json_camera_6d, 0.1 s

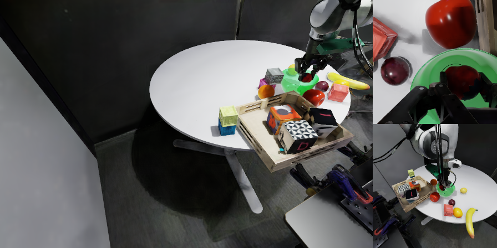R 513 -199 769, 10 72 69, -99 13 1, 44. Camera 546, -8 -70 -71
{"arm": {"position": [0.513, -0.199, 0.769], "rotation": [0.085, 0.683, -0.726, -0.991, 0.135, 0.010], "gripper": 0.044}}

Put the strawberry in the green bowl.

{"arm": {"position": [0.514, -0.181, 0.813], "rotation": [0.104, 0.704, -0.703, -0.991, 0.130, -0.016], "gripper": 0.004}}
